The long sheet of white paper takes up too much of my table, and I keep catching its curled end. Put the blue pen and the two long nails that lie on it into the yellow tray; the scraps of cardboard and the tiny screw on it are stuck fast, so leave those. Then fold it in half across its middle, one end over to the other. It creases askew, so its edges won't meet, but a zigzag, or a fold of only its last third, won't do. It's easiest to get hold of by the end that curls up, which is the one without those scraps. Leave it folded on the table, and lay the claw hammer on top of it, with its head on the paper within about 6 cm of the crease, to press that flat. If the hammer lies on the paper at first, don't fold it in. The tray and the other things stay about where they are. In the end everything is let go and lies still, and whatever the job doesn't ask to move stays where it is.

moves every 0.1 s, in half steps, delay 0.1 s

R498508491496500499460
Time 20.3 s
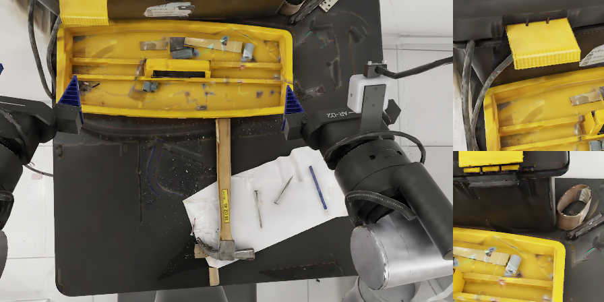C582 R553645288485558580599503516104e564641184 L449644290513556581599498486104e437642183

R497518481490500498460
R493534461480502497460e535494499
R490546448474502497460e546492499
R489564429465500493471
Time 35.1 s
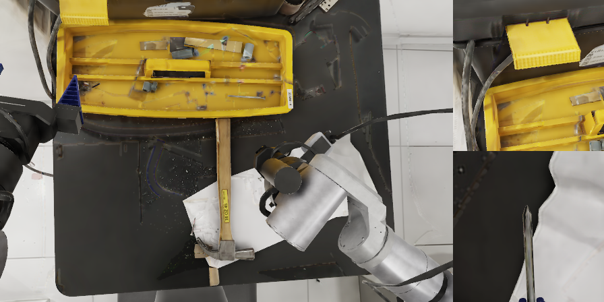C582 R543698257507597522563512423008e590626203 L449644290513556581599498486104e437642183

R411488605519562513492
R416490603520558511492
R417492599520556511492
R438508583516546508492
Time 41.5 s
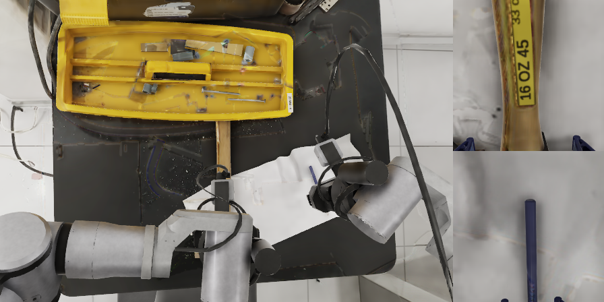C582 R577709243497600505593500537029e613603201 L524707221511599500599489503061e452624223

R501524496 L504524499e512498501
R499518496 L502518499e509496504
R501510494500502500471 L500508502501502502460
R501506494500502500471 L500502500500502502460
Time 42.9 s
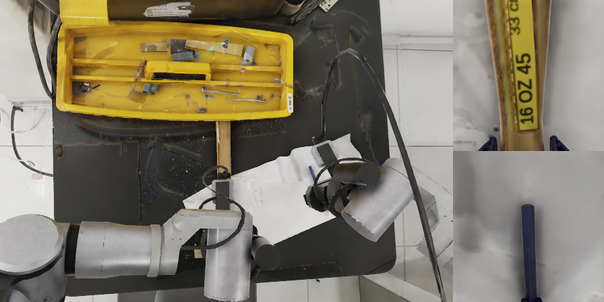C582 R577713242498600505593500536006e612606201 L524712220510600500599490503034e454624223

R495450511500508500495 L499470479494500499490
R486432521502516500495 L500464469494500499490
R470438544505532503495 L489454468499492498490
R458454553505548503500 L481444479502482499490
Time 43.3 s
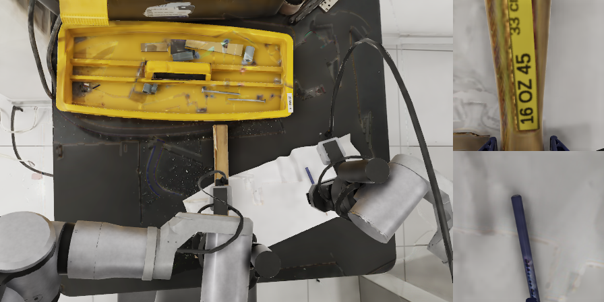C582 R576704243498600504597501526000e613603202 L522706216510599497599491505034e452623224

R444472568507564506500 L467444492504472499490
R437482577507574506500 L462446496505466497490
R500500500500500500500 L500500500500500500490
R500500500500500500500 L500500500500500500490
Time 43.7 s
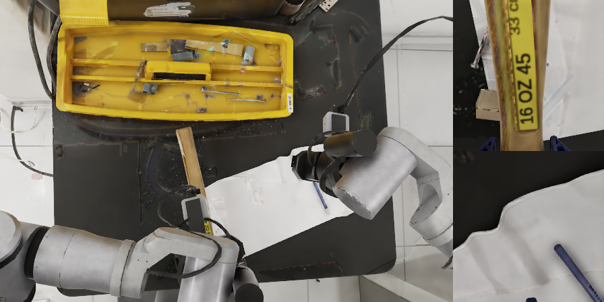C582 R566699254497600508599504489000e608607207 L516698214509600501597491521034e444623224

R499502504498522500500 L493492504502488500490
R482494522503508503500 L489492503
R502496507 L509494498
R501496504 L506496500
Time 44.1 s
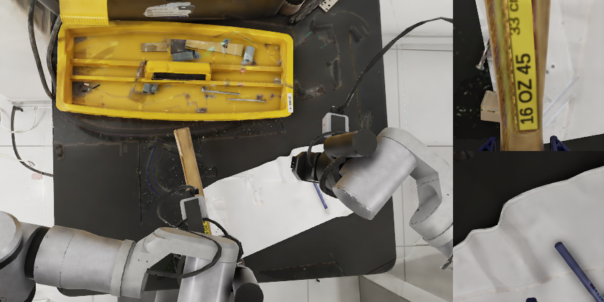C582 R566699253497600507599504484000e608607207 L514698215508600501597492524034e444623224

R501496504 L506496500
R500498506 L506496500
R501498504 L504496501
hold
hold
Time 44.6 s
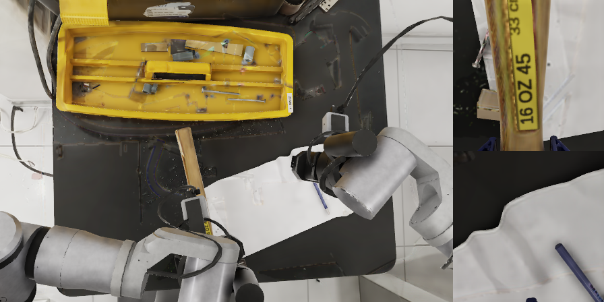C582 R566699254497600508599504484000e608607207 L515697214508600501597491524034e444624224

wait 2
R505502495500492500530 L492500500500494500490
R511504490500484498530 L483500502500486500490
R521508474499470498521 L464500503500472500490
R530512464497456497505 L450500504500462502490
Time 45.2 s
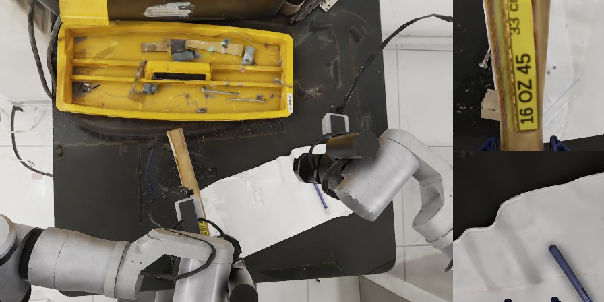C582 R567699253498600508600503494027e609606206 L513697215509600502594491532034e441624223

R538518456497446495500 L434500502498452501490
R538524454497442495500 L425498502498442501490
R531536460497454497500 L417498502498438501490
R524546471498468500500 L419498502498438501490
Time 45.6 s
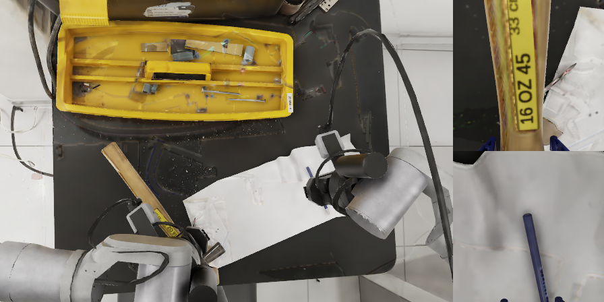C582 R575703245498600506595500532029e613602203 L499697216506600504576492565034e428626217

R515542483498484500500 L419498502498436501490e425492460
R506536491 L419498502500436502490e428488457
R496526499e489524495 L421502503500440502490
R499520498e491518494 L423504501498442501490
